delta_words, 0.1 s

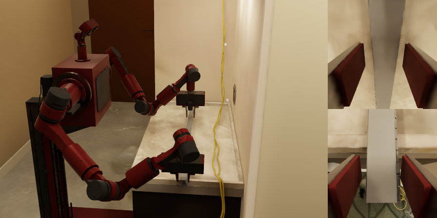R 76 777 1332, 5 86 50, 99 0 -10, 37. L 153 787 2058, 3 98 18, -99 1 11, 36. Camera 829, 0 34 94, 100 0 0

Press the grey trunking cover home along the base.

R up 12 away 1 tipaway 0 close 3 L left 1 up 15 away 2 tipaway 0 close 2
